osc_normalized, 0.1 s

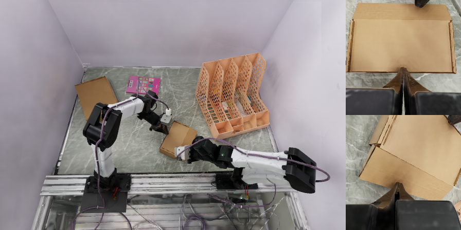R 149 -73 53, 36 61 -70, 88 3 48, 0. L 238 33 70, -38 -76 -52, -90 43 2, 0. Camera -183 45 949, 51 -5 -86, -2 -100 4

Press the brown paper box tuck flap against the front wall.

[0.000, 0.000, 0.000, 0.000, 0.000, 0.000, 1.00, 0.000, 0.000, 0.000, 0.000, 0.000, 0.000, 1.00]
